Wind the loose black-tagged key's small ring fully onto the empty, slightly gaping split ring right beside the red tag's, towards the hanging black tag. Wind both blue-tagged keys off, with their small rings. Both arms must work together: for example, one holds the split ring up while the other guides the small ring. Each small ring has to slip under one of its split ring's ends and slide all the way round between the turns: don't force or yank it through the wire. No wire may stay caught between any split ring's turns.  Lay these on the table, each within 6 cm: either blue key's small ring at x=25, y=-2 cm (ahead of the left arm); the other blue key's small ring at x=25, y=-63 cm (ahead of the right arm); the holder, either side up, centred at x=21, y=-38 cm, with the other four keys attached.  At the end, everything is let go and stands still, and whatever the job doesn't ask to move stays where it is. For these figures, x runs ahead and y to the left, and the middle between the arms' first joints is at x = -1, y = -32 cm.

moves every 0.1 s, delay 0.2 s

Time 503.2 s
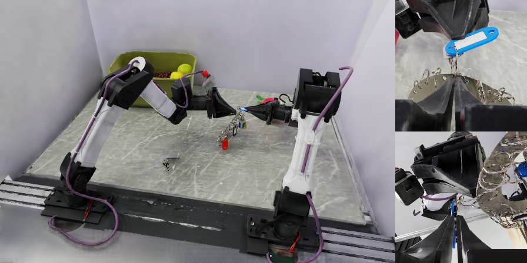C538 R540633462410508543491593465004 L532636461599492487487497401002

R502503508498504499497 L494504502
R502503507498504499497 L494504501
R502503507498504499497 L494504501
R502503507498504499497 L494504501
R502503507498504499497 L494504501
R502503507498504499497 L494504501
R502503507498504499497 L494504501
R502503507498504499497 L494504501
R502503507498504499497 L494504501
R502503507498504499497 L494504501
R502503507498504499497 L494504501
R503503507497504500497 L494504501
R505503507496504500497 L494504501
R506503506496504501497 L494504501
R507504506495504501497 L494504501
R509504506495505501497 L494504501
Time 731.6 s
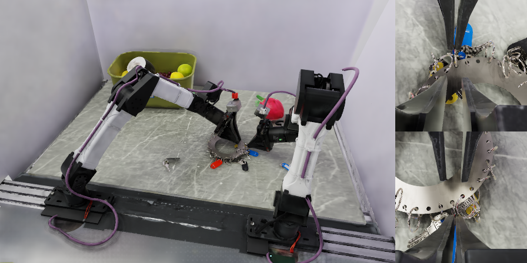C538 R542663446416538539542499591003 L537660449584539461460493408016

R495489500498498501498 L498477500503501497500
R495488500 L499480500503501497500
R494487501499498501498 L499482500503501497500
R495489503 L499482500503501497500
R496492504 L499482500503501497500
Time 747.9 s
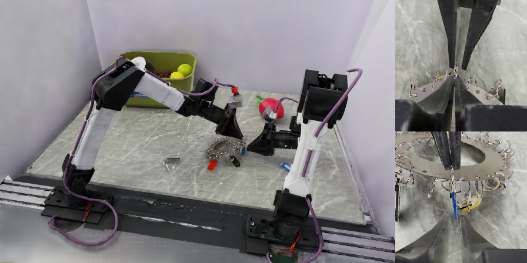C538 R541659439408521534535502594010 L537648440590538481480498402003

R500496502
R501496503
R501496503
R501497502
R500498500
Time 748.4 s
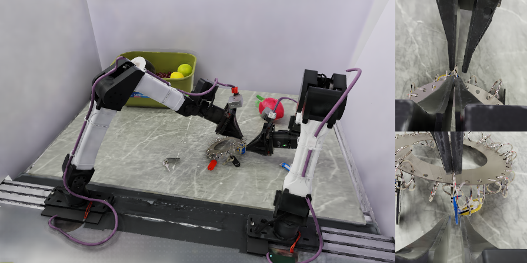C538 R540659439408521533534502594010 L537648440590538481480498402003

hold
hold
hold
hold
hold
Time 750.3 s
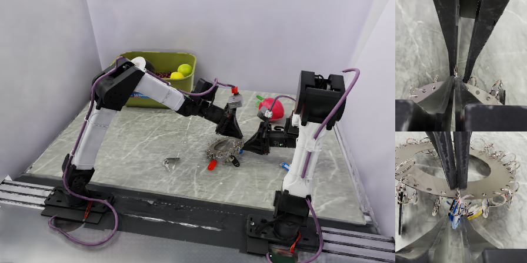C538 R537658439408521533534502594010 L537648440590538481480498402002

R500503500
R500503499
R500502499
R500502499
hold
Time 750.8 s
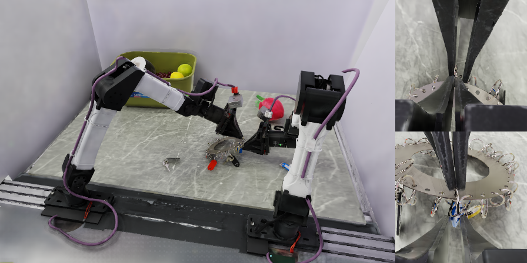C538 R537658439408521533534502594010 L537648440590538481480498402002

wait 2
R500502497499505500507
R500503496499510500507
R500503497500514499509
R503499507502517498505
R505497516504514497500
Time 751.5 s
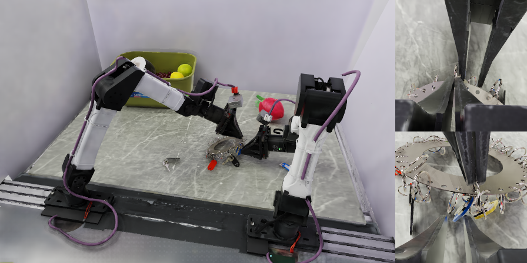C538 R535660435409520536538505592017 L538648440590538481480498402002

R506495519504510497500
R507494520505507497500
R507497515504505497500
R506499511502504497500
R505501508501504498500
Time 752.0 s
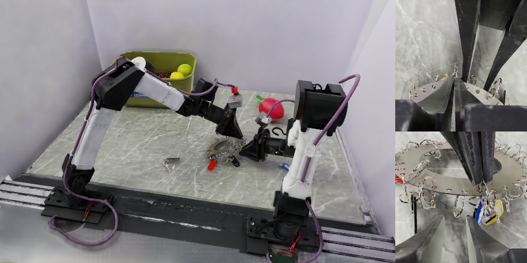C538 R534660436413520545547504588021 L538648440590538481480498402002

R505502507501503498500
R504502506501503498500
R503502504
R502503502
R501502501
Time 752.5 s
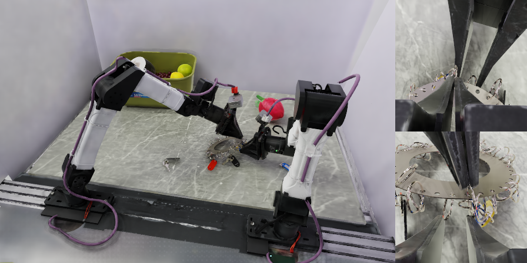C538 R535659438415520548549502587021 L538648440590538481480498402002

R500502500
R500502499
hold
hold
hold
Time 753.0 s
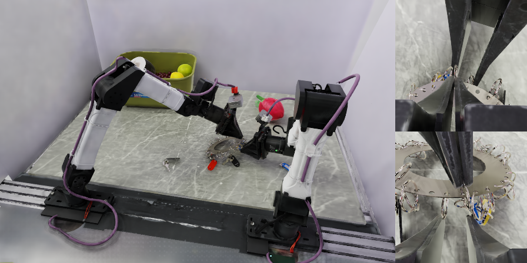C538 R536659438416521549551501586021 L538648440590538481480498402002

hold
R502500498
R505499496
R507498495500499500494
R508497494500499500494
R507494496502499500495
R507490498503498501500
R507488500504497501500
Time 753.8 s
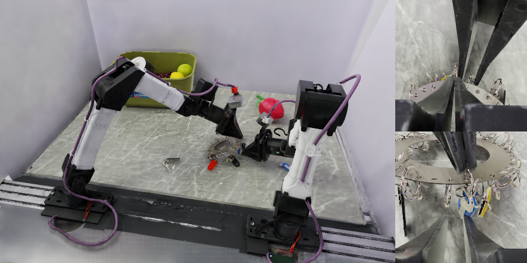C538 R537662437416523549551505586016 L538648440590538481480498402002

R505488501505497501500
R503488501505497501500
R500488499504497501500
R500488500504497501500
R500488501505497501500
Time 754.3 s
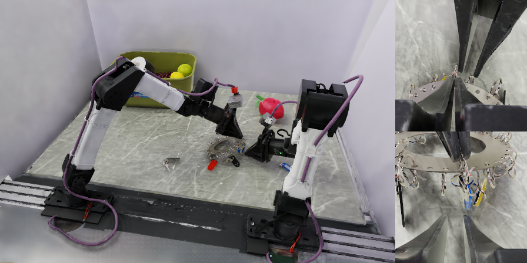C538 R539662436416524549552505586015 L538648440590538481480498402002

R501488503505498501500
R500489502505498501500
R500493501503499501500
R500496501
hold
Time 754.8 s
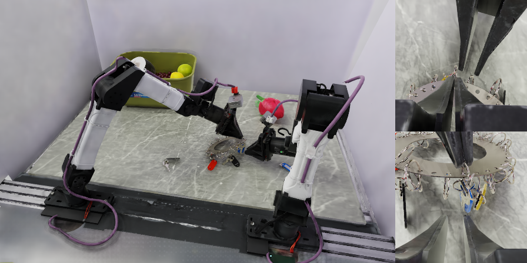C538 R539659436415522548550502587015 L538648440590538481480498402002

hold
hold
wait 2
R501501501499496500500
R503501503499492499500
R503501504498489499500
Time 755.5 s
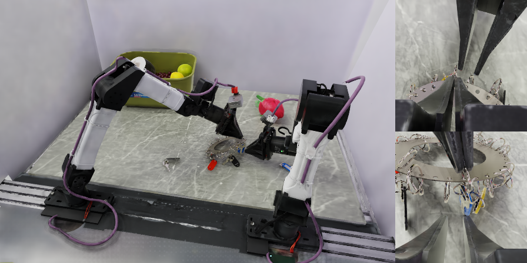C538 R539658436415521548549502587015 L538648440590538481480498402002

R501506498496487500500
R497510489493486501500
R496509485492485501500
R496506484493485501500
R495503484493485501500
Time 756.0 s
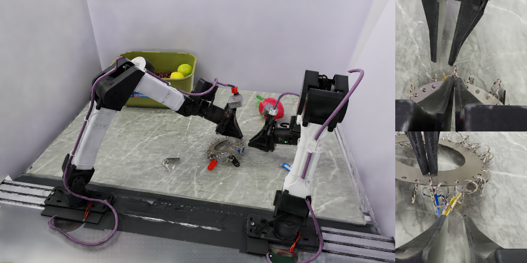C538 R543657443410524538538496592015 L538648440590538481480498402002

R493504482493488501500
R491505481493492501500
R490506480493495501500
R491507484493497500500
R494507487493498500500
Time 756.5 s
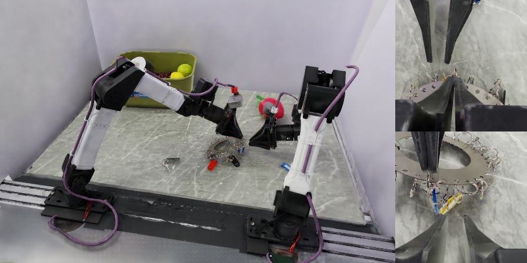C538 R543657443406523526526496597015 L538648440590538481480498402002

R494507487493498500500
R494507488493498500500
R494507488493498500500
R495507488493498500500
R495506490494498500500
R497505494496499500500
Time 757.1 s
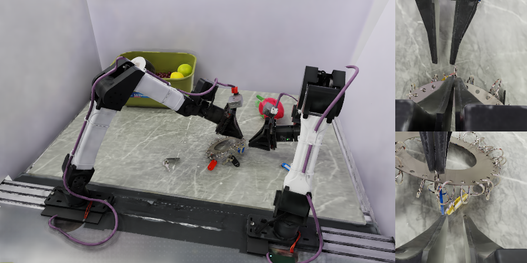C538 R542657442406523525525498597015 L538648440590538481480498402002

R498504497
R500503499
hold
hold
hold
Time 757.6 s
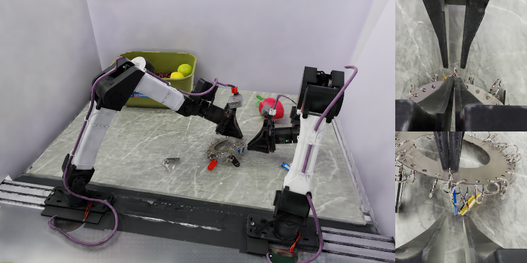C538 R541659439406524523524502597015 L538648440590538481480498402002

R501498502
R501499502
R501499502
R501499502
R501499502
R501499502
R500499501501500500495
R499499500501500500495
R498499500
R496500500
R495500500
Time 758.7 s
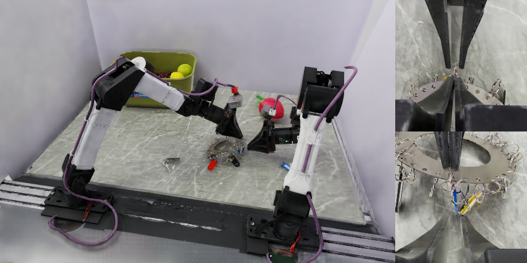C538 R541659439406524522524502597011 L538648440590538481480498402002

R493500499
R493499500
R494497500
R496495501
R497494501
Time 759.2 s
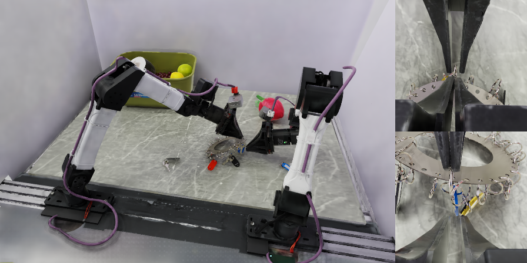C538 R540660439406525522523503597011 L538648440590538481480498402002

R497493501
R497493500
R497494500
R498496500
R499498500
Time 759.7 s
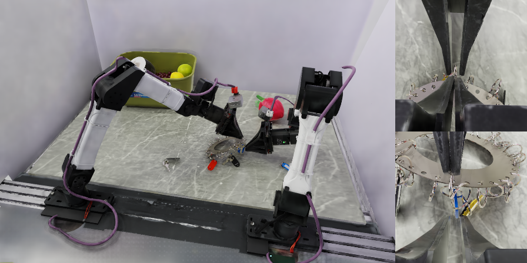C538 R539660439406525522523502597011 L537648440590538481480498402002

hold
hold
hold
R498499501
R497500501
R496500501
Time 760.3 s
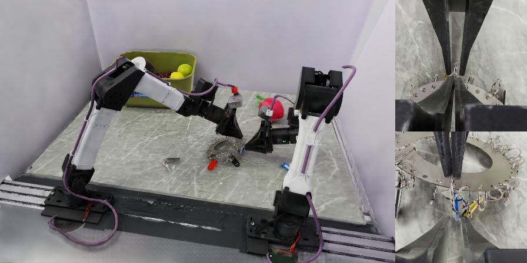C538 R539659439406525523524501597011 L537648440590538481480498402002

R495500501
R495500502
R496499503
R496499504
R497499504
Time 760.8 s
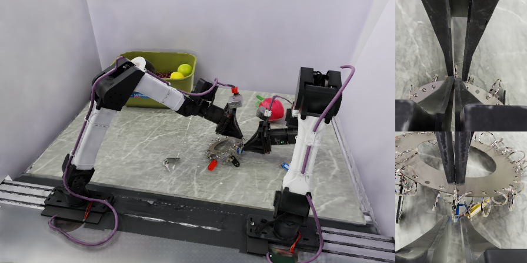C538 R537660439406525522523502597011 L537648440590538481480498402002

R498499503
R499499503
R500498502
R500498502
R500498501
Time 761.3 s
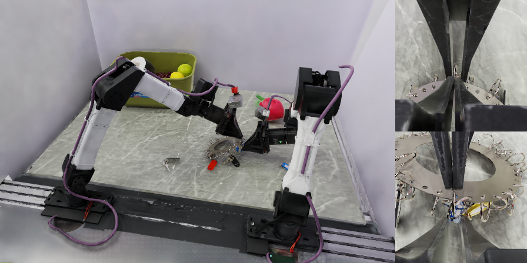C538 R536660440406525522524502597011 L537648440590538481480498402002

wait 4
R499500499
hold
R498500498
R497501498
R497501499
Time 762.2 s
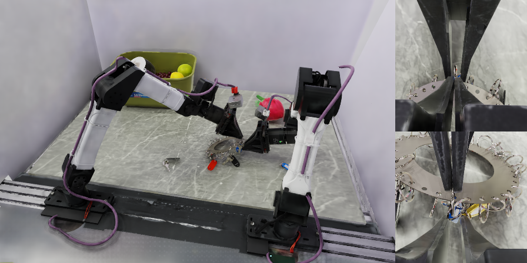C538 R536660440406524523524501597011 L537648440590538481480498402002

R498501500
hold
hold
hold
hold
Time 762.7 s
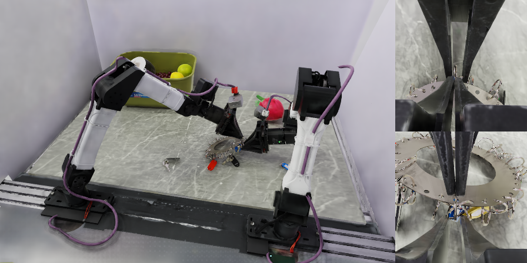C538 R535659440406524523524501597011 L537648440590538481480498402002

hold
R500501499500500499489
R500501499500500499489
R500501500500500499495
hold
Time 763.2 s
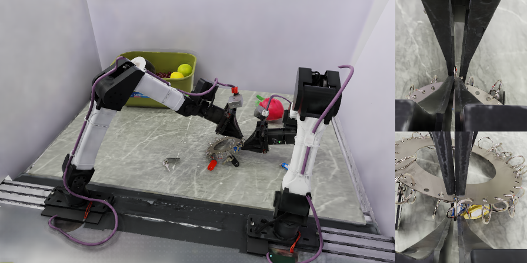C538 R535660440406524523524502597004 L537648440590538481480498402002

hold
hold
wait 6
R502501500500500499514
R502501500500500499507
R507499499500500499508
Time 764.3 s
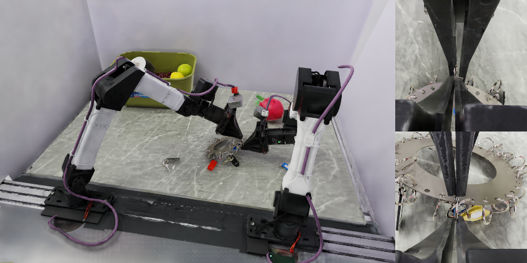C538 R535659440406524523524502597004 L537648440590538481480498402002

R512498497
R516497496 L500499497
R518498494 L500499495500502500499
R514501490497501501500 L500498493
R508504486496502501500 L500498491500504500499
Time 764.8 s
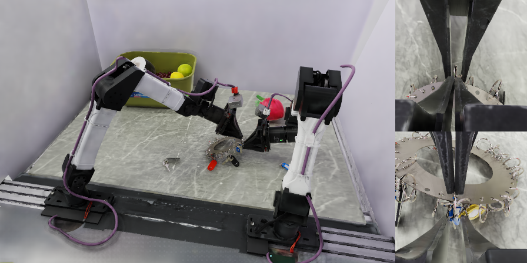C538 R538657440406525523524498597011 L537648440590538481480498402002

R503504483495502501500 L500498488500505500499
R501504482495503501500 L500497487500505500499
R502500485497503501500 L500496488500505499499
R504499487499504500500 L499495488500505499499
R504500491498504500500 L499495490501505499499
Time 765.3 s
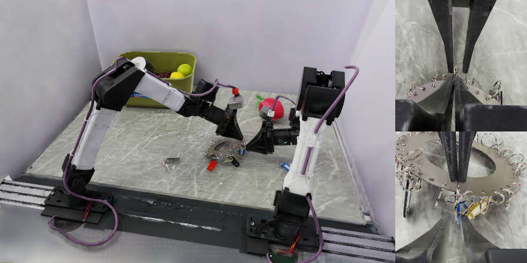C538 R539657436406524524525500597011 L538648438590538478478497403002

R504501491498504501500 L499495490501505499499
R503501491497504501500 L499495489501505499499
R503501492497504501500 L499494490501504499499
R503501494497503501500 L499494492501503499499
R503501497497502501500 L499494493
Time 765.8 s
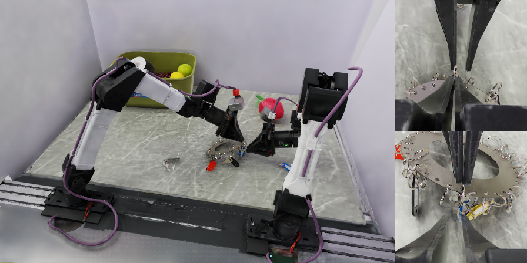C538 R539657433407525527527499596011 L538648436589538475475497403002

R503502498497502501500 L498494495
R503503498497502501500 L498493495
R503503498497502501500 L498493496
R503502497497502501500 L499493496
R501502497497501501500 L500493497
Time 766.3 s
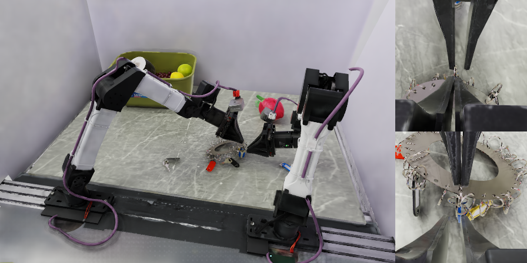C538 R540656433407525528529499596011 L538649435589538474474497404002

R500502497 L500495498
R499502498 L501497499
R499502498
R499502498
R499502498
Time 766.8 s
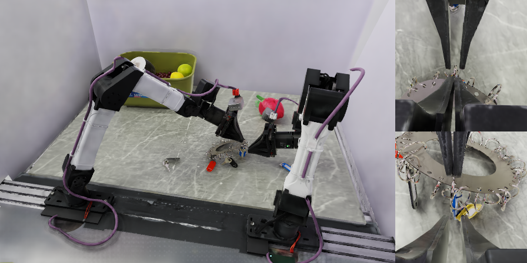C538 R540656433408525529530500595011 L537647434589538474472498404002

R499502498
hold
hold
hold
hold
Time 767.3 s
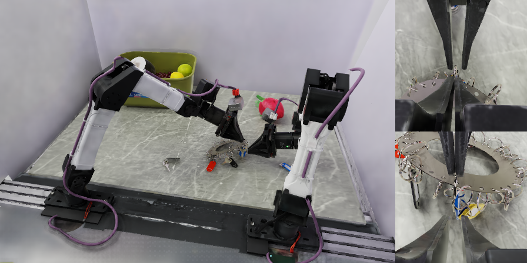C538 R540657432407525529530502595011 L537647434589538474472498404002

hold
R500496496501500500495
R500491492501500500495
R496490492501500500491
R493488494
R493489500504500499500
R495491505504500499500
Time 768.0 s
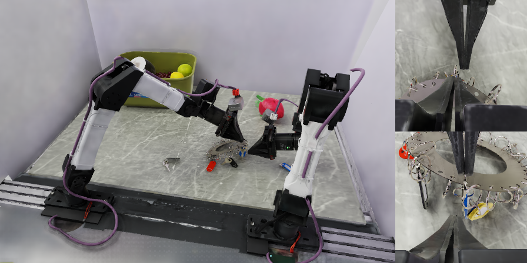C538 R540656430407524528530505595000 L537647434589538474472498404002

R498493510504500499500
R499494512503500499500
R502494514504500499500
R503494517504500499500
R505494519505499499500
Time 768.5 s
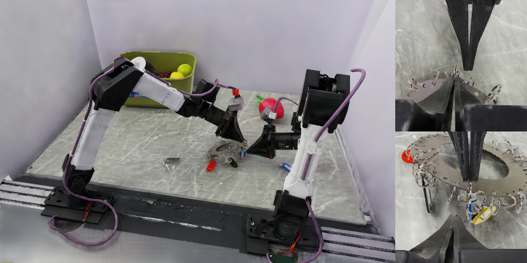C538 R539655430408525529531505595000 L537647434589538474472498404002

R506496519504499499500
R505497518503499500500
R505497516504499499500
R505496512504499499500
R505496509504499499500
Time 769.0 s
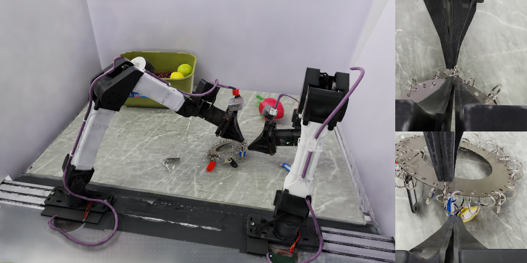C538 R540655434408525529531505595000 L537647434589538473472498404002

R509497504504499499500
R512498501504499499500
R510501497504500499514
R506503494504500499510
R501503494504499498509
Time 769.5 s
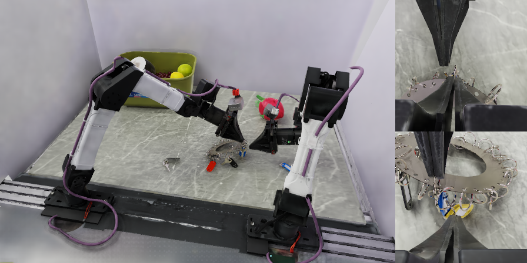C538 R542655436407524528530505595000 L537647434589538473472498404002

R497503493503499499500
R496501494
R495499495503499498500
R495497498504499498500
R496495502505500497500
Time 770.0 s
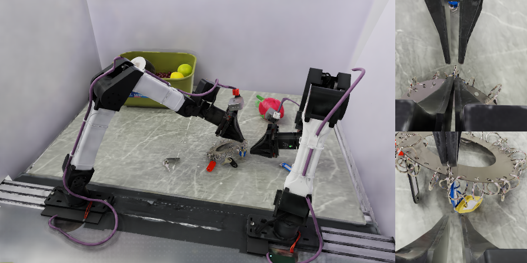C538 R542657432407524528530506595011 L538647434589538474472498404002

R496495505505500497500
R497495506505500498500
R498495506505499498500
R499495505504499498500
R499495504504499499500
